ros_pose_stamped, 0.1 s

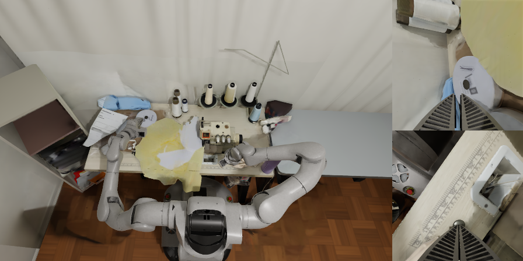R 418 -164 19, 25 7 -97, 78 57 24, 0. L 652 407 115, 83 -12 -55, -54 8 -84, 8. Camera -161 46 1324, 52 0 -85, 3 -100 2
right_pose: {position: {x: 0.4185, y: -0.1636, z: 0.0188}, orientation: {x: 0.455, y: 0.881, z: 0.088, w: 0.099}}
right_gripper: {position: 0.0000}
left_pose: {position: {x: 0.6521, y: 0.4070, z: 0.1148}, orientation: {x: -0.575, y: 0.665, z: -0.359, w: 0.313}}
left_gripper: {position: 0.0075}

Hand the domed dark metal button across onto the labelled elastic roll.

right_pose: {position: {x: 0.4130, y: -0.1611, z: 0.0200}, orientation: {x: 0.456, y: 0.881, z: 0.085, w: 0.094}}
left_pose: {position: {x: 0.6521, y: 0.4069, z: 0.1145}, orientation: {x: -0.575, y: 0.665, z: -0.360, w: 0.312}}
left_gripper: {position: 0.0080}
